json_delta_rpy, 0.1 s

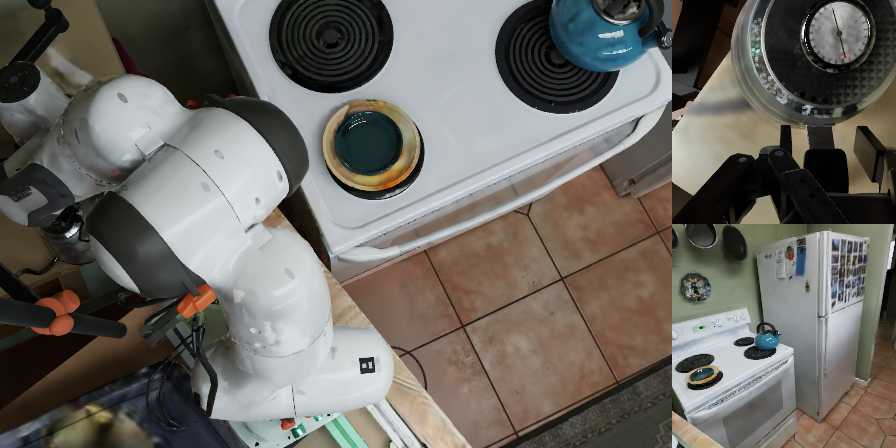R -104 497 76, -18 -7 -98, -36 93 0, 50. Camera 58 -16 1229, 12 15 -98, 77 -64 0

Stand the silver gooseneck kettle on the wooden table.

{"arm": {"position": {"x": 0.1, "y": -1.0, "z": 1.0}}}
